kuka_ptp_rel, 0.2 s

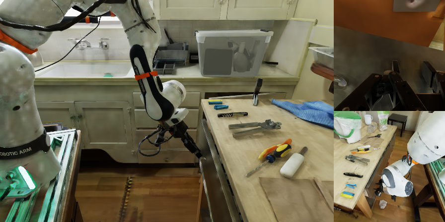R joints 35 46 -23 -119 -114 161 143, 572 58 -154, 56 -37 -74, 26 93 -27, 40. Camera 266 -548 382, 24 86 -45, 96 -26 1

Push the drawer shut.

PTP_REL {A1 -2.01, A2 1.02, A3 0.62, A4 2.51, A5 1.07, A6 0.69, A7 -2.40}
GRIP(40.1)
